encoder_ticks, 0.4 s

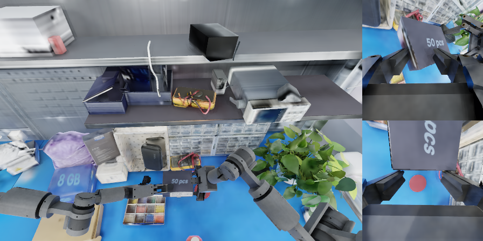R joints 118 -99 -108 -87 5 87 -52, 480 -60 144, 33 23 -92, 94 2 34, 72. L joints 64 65 -10 -104 13 43 -109, 456 76 171, 41 -63 -66, -29 -78 55, 51. Torso joints 111. Base. Camera 104 4 926, 72 0 -70, -1 -100 -1
3387,917,815,1057,2103,3040,1456,72,2773,2792,1937,866,2200,2541,806,51,111,0,0,2048

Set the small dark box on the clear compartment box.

3402,898,785,1079,2091,3035,1488,73,2806,2757,1928,847,2230,2514,802,50,111,0,0,2048
